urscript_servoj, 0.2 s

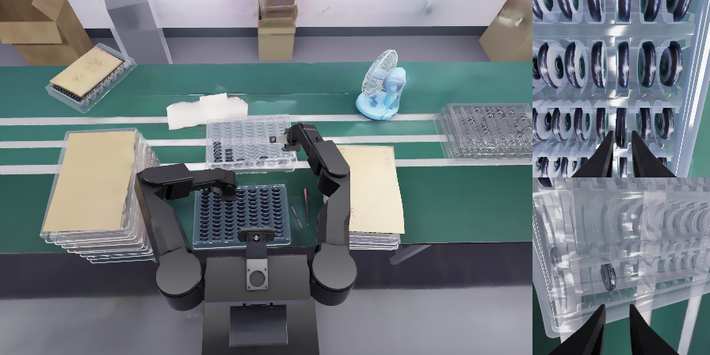R joints -75 11 86 -27 -16 55 17, 660 -156 124, 33 14 -93, 94 3 34, 20. L joints 75 -25 -114 81 -115 23 62, 426 124 59, 0 10 -99, 100 2 0, 15. Camera -145 -7 1360, 46 -3 -89, -4 -100 1
servoj([-1.3141, 0.1927, 1.5024, -0.4735, -0.2754, 0.9586, 0.2972]) # right
rq_move(204) # right
servoj([1.3148, -0.4373, -1.9873, 1.4103, -1.9990, 0.3983, 1.0754]) # left
rq_move(218) # left

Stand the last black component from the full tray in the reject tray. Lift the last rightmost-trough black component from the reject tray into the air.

rq_move(203) # right
servoj([1.3584, -0.4600, -1.9589, 1.4726, -1.9619, 0.3928, 1.0983]) # left
rq_move(220) # left
